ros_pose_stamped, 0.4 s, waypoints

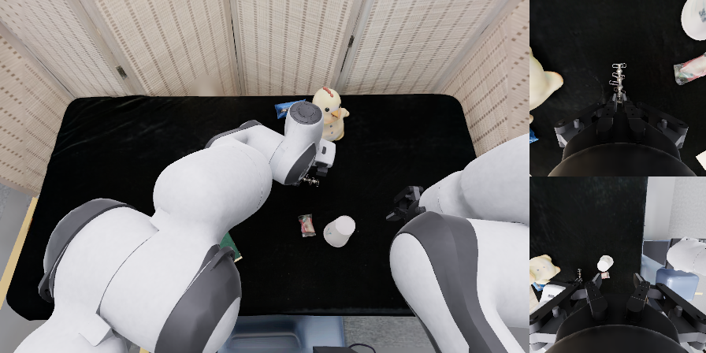R 345 -250 297, 0 6 -100, -100 -1 0, 64. L 587 -88 25, 0 -4 -100, -98 21 -1, 10. Camera 225 -7 843, 40 2 -92, 3 -100 -1
right_pose: {position: {x: 0.3454, y: -0.2500, z: 0.2970}, orientation: {x: -0.711, y: 0.703, z: 0.020, w: 0.022}}
right_gripper: {position: 0.0641}
left_pose: {position: {x: 0.5866, y: -0.0881, z: 0.0253}, orientation: {x: 0.630, y: -0.777, z: 0.014, w: 0.013}}
left_gripper: {position: 0.0103}

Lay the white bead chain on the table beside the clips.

right_pose: {position: {x: 0.4599, y: -0.2411, z: 0.2060}, orientation: {x: -0.705, y: 0.676, z: 0.159, w: 0.143}}
right_gripper: {position: 0.0500}
left_pose: {position: {x: 0.5508, y: -0.1364, z: 0.0948}, orientation: {x: 0.712, y: -0.702, z: 0.008, w: 0.012}}
left_gripper: {position: 0.0002}
